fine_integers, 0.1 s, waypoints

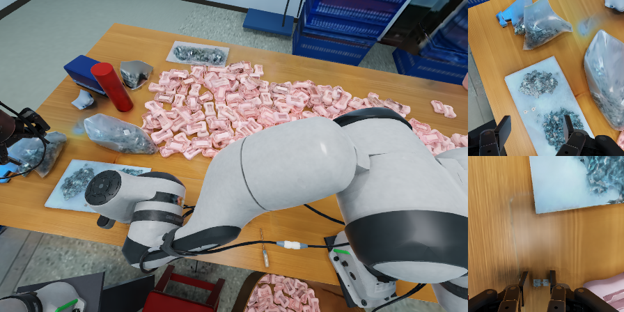R 206 194 14, 0 0 -100, 94 -34 0, 29. L 358 419 279, 17 20 -97, 77 -64 0, 67. Camera 64 4 710, 46 -15 -88, -16 -98 9
20556,19384,1391,-25688,-18031,37,2881,35831,41852,27931,-27305,-12711,-3588,6676

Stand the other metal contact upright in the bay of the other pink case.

20826,19599,1419,-25750,-17974,-221,2933,35830,41849,27898,-27221,-12736,-3625,6635
